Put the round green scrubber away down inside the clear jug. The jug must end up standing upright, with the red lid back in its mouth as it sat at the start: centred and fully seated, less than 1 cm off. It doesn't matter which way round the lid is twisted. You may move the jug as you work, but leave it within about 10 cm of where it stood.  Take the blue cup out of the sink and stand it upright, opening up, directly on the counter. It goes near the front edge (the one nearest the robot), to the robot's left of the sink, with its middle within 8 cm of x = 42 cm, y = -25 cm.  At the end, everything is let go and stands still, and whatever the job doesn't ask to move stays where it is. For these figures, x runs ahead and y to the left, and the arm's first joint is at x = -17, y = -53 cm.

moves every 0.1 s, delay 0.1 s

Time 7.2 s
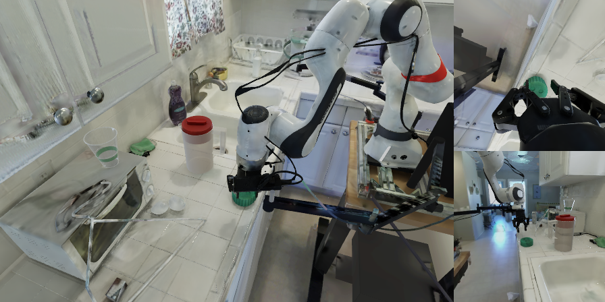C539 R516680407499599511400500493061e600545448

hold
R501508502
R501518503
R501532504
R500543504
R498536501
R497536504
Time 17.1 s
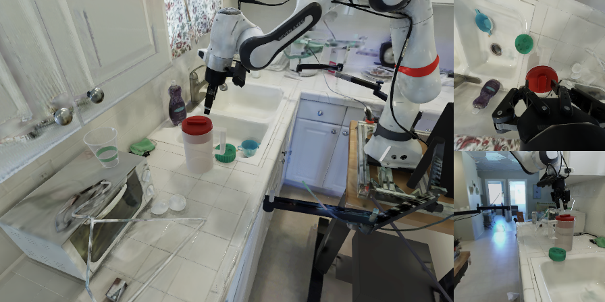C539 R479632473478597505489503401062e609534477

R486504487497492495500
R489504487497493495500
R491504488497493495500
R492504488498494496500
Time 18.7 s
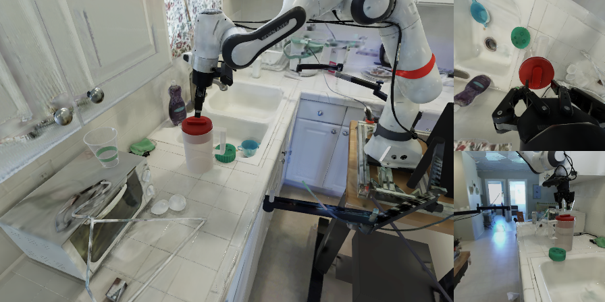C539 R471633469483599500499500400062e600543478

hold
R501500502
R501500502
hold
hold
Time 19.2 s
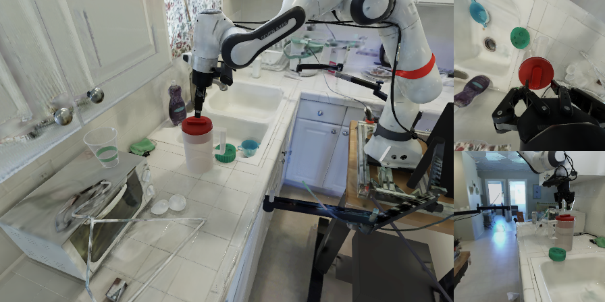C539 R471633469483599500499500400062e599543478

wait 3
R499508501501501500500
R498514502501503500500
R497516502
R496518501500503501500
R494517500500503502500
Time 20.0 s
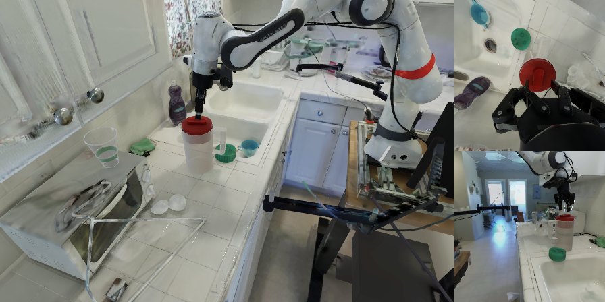C539 R472637470485599501499500400062e599544478

R493515500500503502500
R492513500500503503500
R492512500500503503500
R492511499501503503500
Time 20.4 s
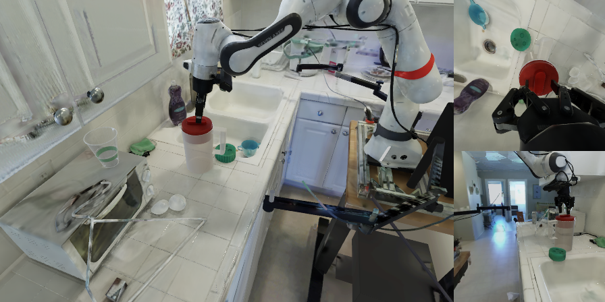C539 R472640470485599500498500400062e598545478

R492511499501503503500
R492509499501503503500
R492507500501503503500
R493504500501503503500
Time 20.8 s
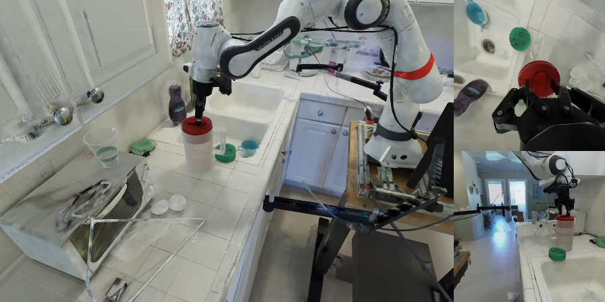C539 R471643470485599500498500400062e597546478

R493502501501503503500
R493501500501503503500
R493501500501503503500
R494502501501502502500
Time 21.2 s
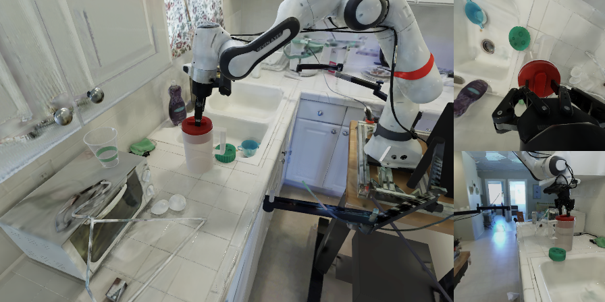C539 R471643470484599500497499400062e596547478

R496502501501501501460
R498502502501500501460
R499500501501500500460
R499500501501500500460
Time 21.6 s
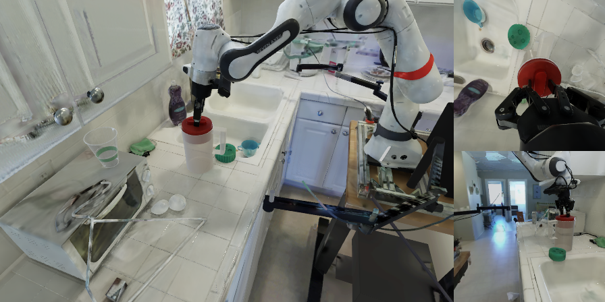C539 R469644470483598501495500400038e596547478

R501500500500500500462
R501501501500500499471
R502501501500500499472
R502501501500500499472
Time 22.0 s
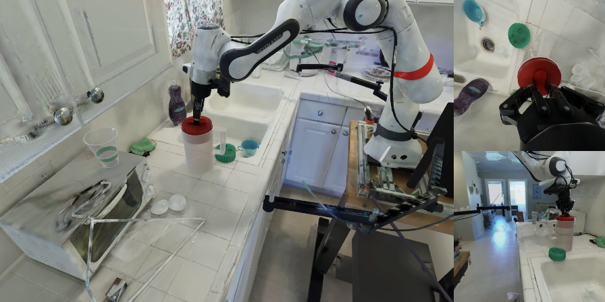C539 R469643470483598501495500400027e596547478

R502501501500500499472
R502501501
R502501501
R502501501
R502501501
R502501500
R502501500
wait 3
R501497500
R501493500
R501486500
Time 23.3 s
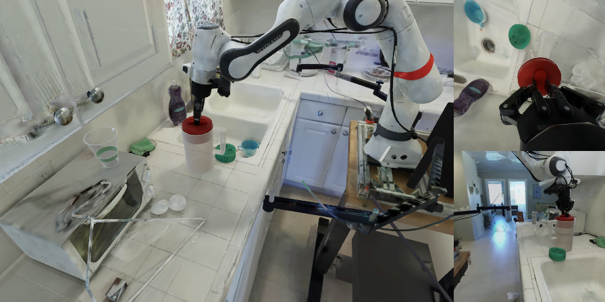C539 R470643470484599501495501400027e596547478

R500479499
R499471499
R499464498
R499458497
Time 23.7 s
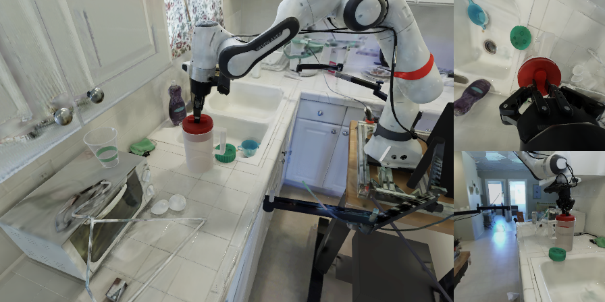C539 R470640471485599502494501400027e596547478

R500456495
R501458495
R502461494
R502468494498498502490
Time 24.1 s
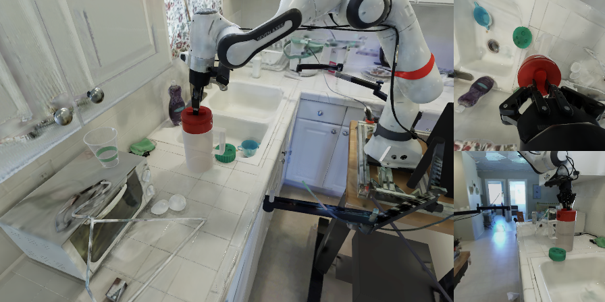C539 R469632472485599503494502400027e598545477

R502474493498498502490
R514480488497498502490
R527484485497498501490
R540486479497498501490
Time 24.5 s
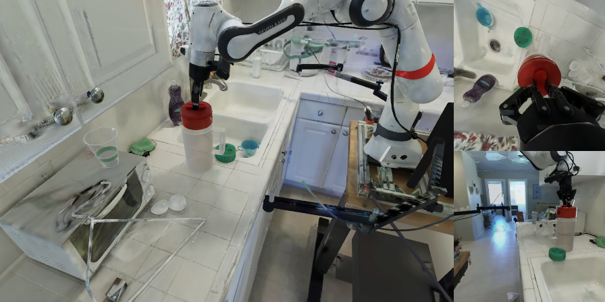C539 R470628471484599504494503400027e599543477

R549486476498498502490
R553486475498499503490
R551487469498500503490
R548488464498501504490
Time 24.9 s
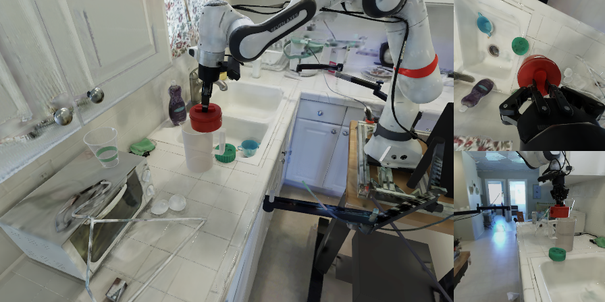C539 R482627464487599503496502400027e607535475

R543489462498501504490
R530490457498501504490
R518491453498501504490
R508491450498501505490
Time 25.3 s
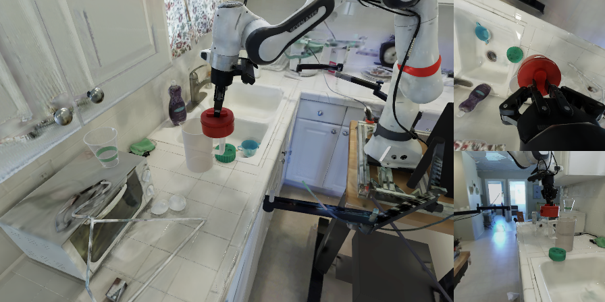C539 R491626453487599503496502400027e613530472

R501501452498501505490
R497510456498500505490
R495513466499500505490
R493525479499500505490
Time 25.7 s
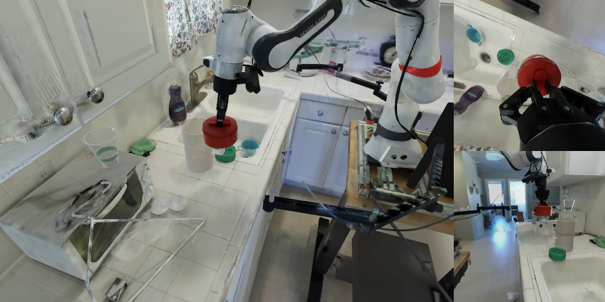C539 R492629440487599502496502400027e612530469

R493534489499500504490
R494540495499500504490
R494543498499501504490
R494543497499501505490
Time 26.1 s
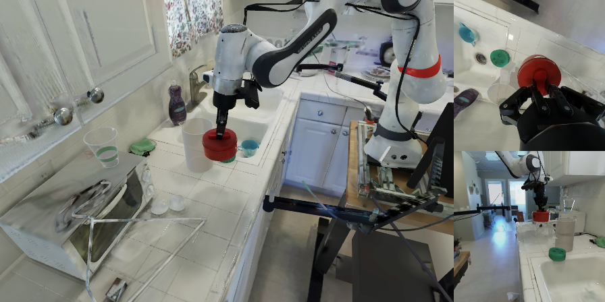C539 R492641438487599502496502400027e608534468

R495542496499500505490
R495541495499500505490
R496540495499500505490
R495540495499500505490
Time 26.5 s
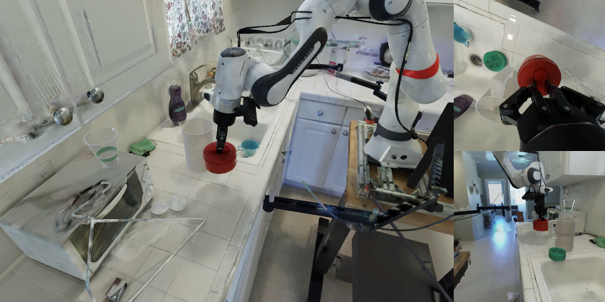C539 R492655438487599502496502400027e603538468

R495540495499500505490
R495538495499500505490
R495533495499500505490
R494525495499500505490
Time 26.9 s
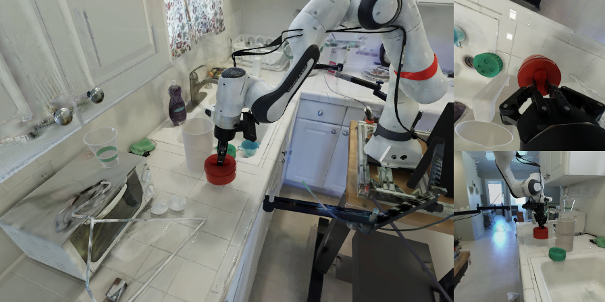C539 R492671438487599502496502400027e597544468

R494518495498500505490
R493512495498500505490
R492508496499500505490
R492505496499500505490
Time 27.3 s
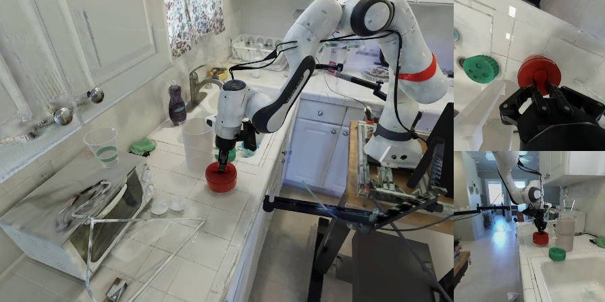C539 R493678438487599502496501400027e595548468

R491503495499500505490
R491502495499501504490
R490499495499501504490
R490499495499500505490
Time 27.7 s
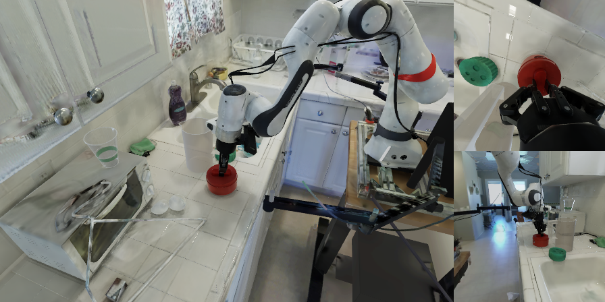C539 R493682438487599502496502400027e593550468

R490500495499500505490
R490500495499500505490
R490498495499500505490
R490497495499500505490
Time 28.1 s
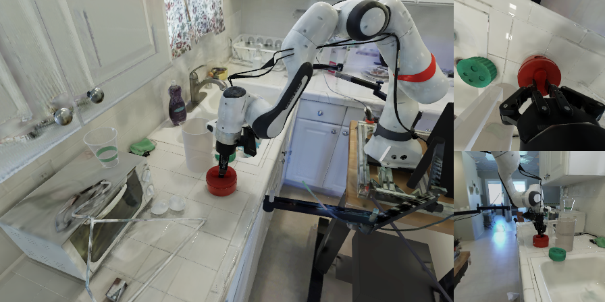C539 R493683438487599502496502400027e593551467

R491497495499501504490
R491497495498501504490
R491497496498500504490
R491496496498500504490
R493496496499500504532
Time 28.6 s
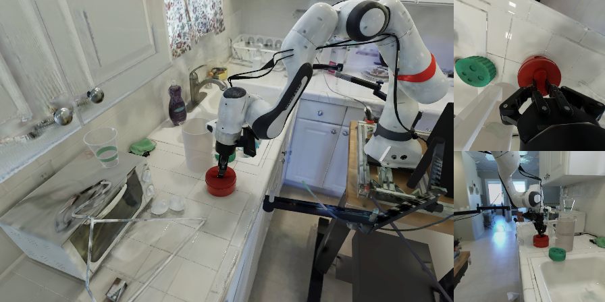C539 R492683438485599502496501400027e593551467

R495496497499500503532
R498496498500500501532
R500497500500500500523
R501498501500500500513
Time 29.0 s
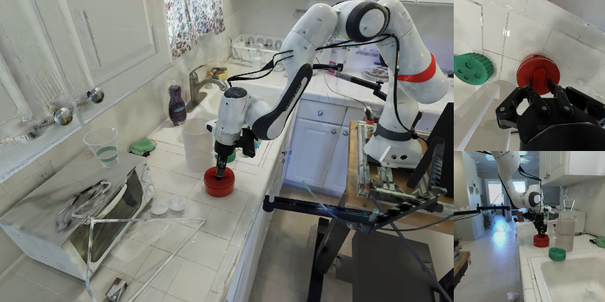C539 R491682437483599501496500400050e592551467

R501498501
R502499501
R502499501
R502499501
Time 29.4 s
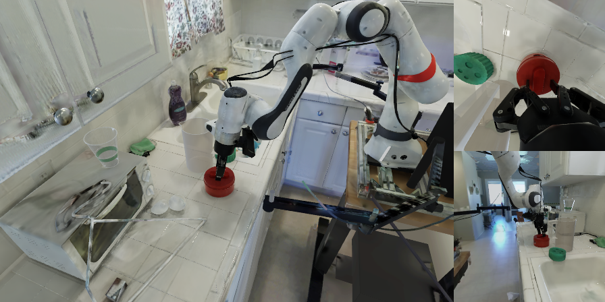C539 R490682437483598501496500400058e593551467

R502499501
R502499501
R502499501
R502499501
R502499501
R502499501
R502499501
R502499501
R502499501
R502500500
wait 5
R507488497
R514476494
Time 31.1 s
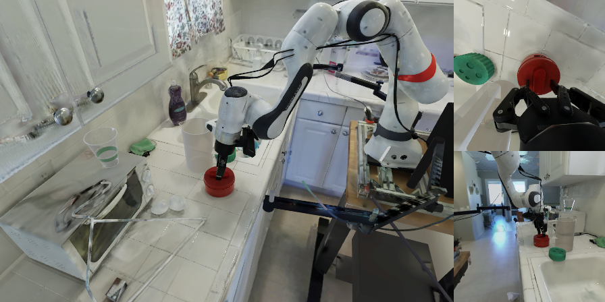C539 R491682437483599501496500400058e593550467

R526458490
R535443486
R544436492496501499500
R550435500493502498500
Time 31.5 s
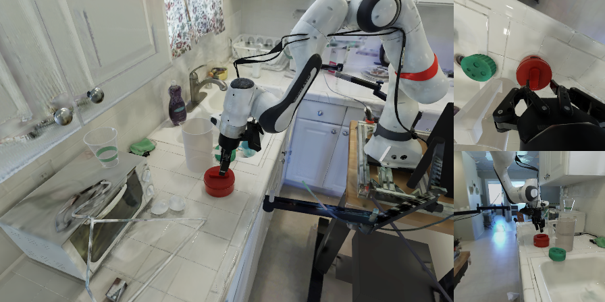C539 R495672434481598500496499400058e599543467

R544455520487502497506
R536475537482501497506
R523492536485500498505
R512503538482499500500
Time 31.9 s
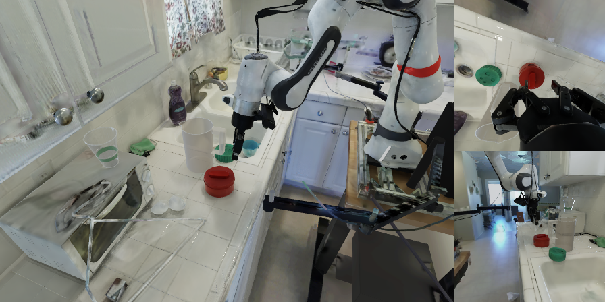C539 R508657441484598486492485401065e612531474

R506507534480499502500
R501505523482499502500
R497506527480500503508
R495507528478500503508
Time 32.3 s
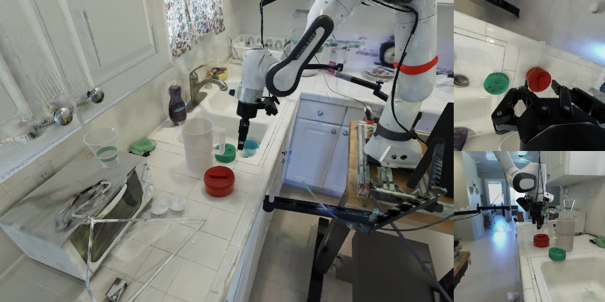C539 R512659452485595472491471405065e616530482

R494505521480500503506
R494506526479500502504
R494505527476500502500
R492501520478499502500
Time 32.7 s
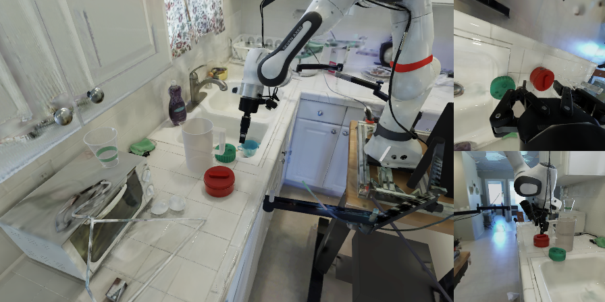C539 R515663463484588455489453412077e617533495

R488500525476499503500
R486499528474500503500
R484498523477500504500
R483500527476501504508
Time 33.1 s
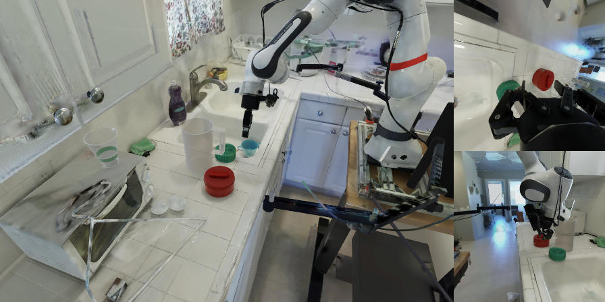C539 R517665474485578440488438422077e618538507

R482502530474502505508
R481501524477502505506
R478508528476503506500
R477514531474504507500
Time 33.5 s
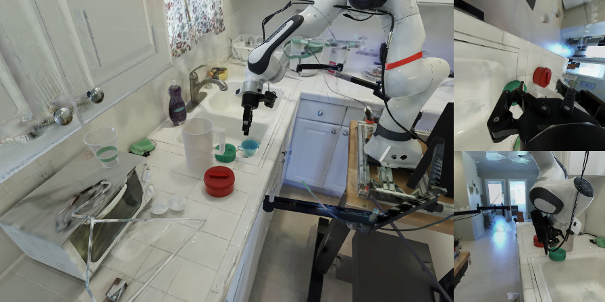C539 R518667481483567428487426434085e619546518

R477513526478503507500
R474519527477505508500
R472524528476506508500
R472523525478505508500
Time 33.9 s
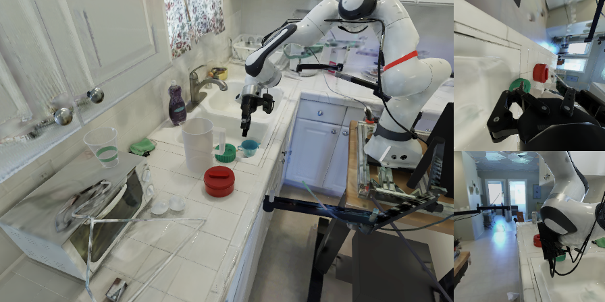C539 R516672489479551416487414451085e619561529

R471526525479506508500
R472526523481506509500
R473524521483506508500
R475521519485506508500
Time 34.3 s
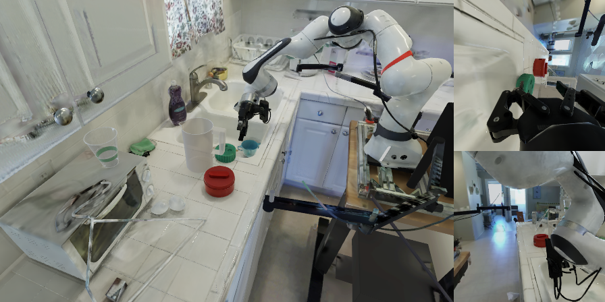C539 R512680495473536411488407466085e618576535

R478518517487505507500
R481515516489504506500
R483513514491504506500
R485511512492503505500
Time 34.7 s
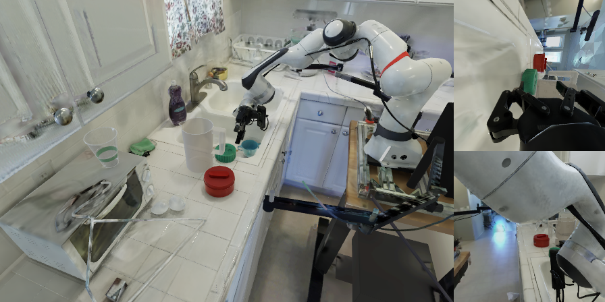C539 R508685498469527409490404475085e618587537

R486511510493503505500
R487510509494503505500
R487511509494503505500
R488510508494502504500
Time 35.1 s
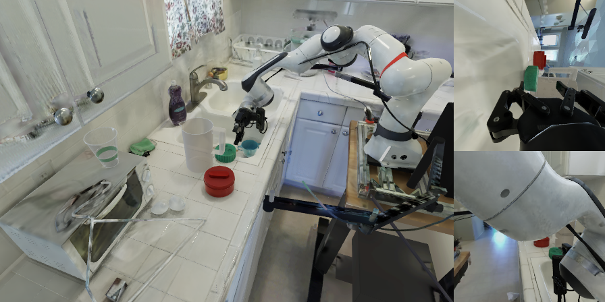C539 R507687500467522408491403479085e617593538

R489508506495502504500
R490507505496501503500
R491505504497501503500
R492504504498501503500
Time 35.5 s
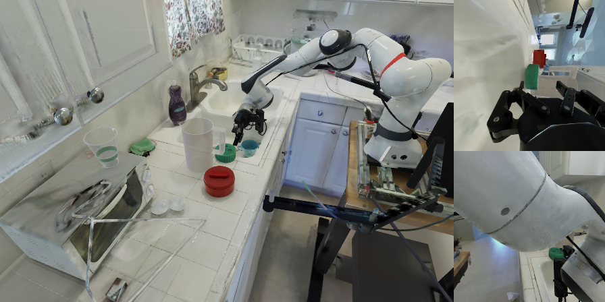C539 R506688501466520408492402482085e617596537

R493504504498501503500
R495505504498501502500
R497505504
R498503503
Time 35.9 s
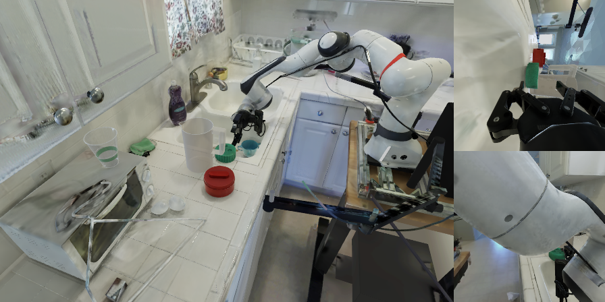C539 R505688501465518408494402484085e616598537

R499501502
hold
hold
hold
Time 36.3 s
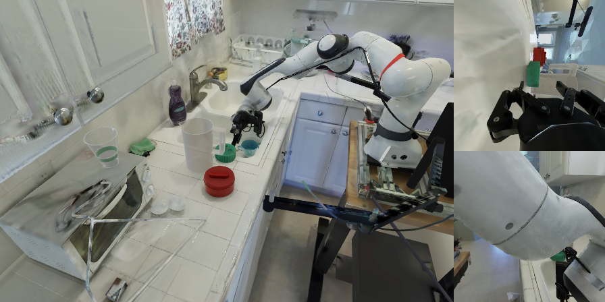C539 R504689502465517408494401484085e615600536

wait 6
R499501493
R496503487
R493506482
R491507480
R490509481
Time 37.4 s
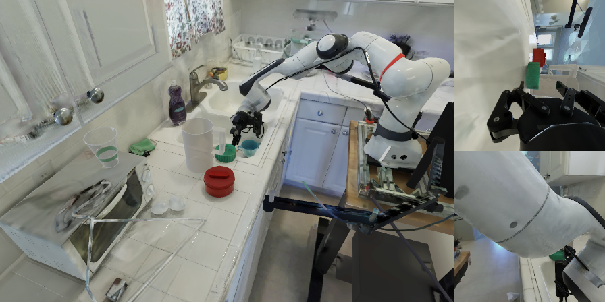C539 R503689498467516407494401485085e614600535

R491510487
R492510490502503500500
R493509492501503500500
R494508492501503501500
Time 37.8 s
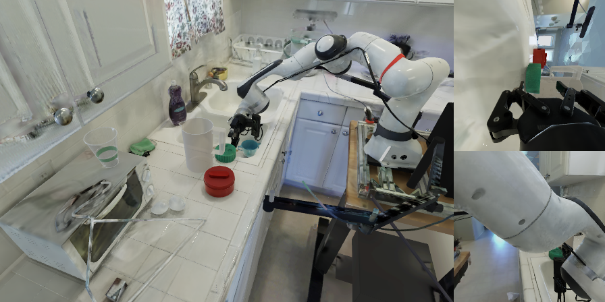C539 R502690494467517407494401484085e612600534

R494508492501503501500e495499497
R493508492501503501500e495499496
R493508491
R495507494
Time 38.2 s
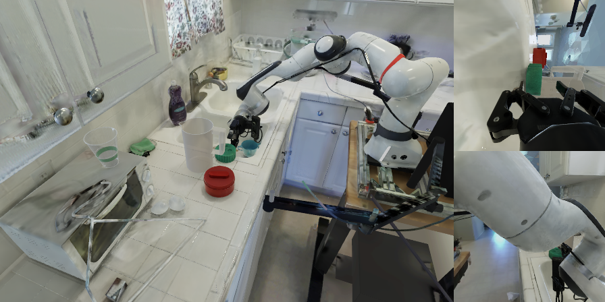C539 R501690492466515407495401485085e611600533

R496506497503502500500
R497505500502502500500
R498505501
R498505501
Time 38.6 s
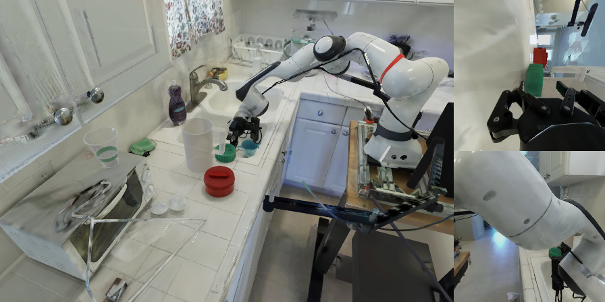C539 R500691490466516407495401485085e610600533

R498505501
R499504500502501499460
R500502499501501499460
R500501499501500500460
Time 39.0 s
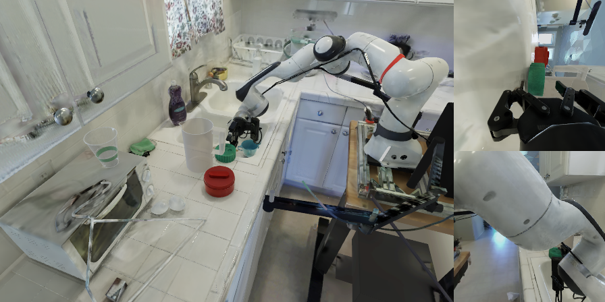C539 R499692491465517408494401484077e610600533

R500500499501500500460
R500499500500500500460
R500498500500500500460
R500498500500500500460
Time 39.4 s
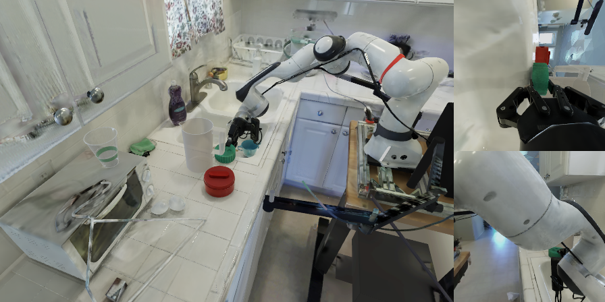C539 R499692490465517408494402483032e610600533

R500498500500500500468
R500499500500500500469
R500499500500500500469
R500500500500500500469
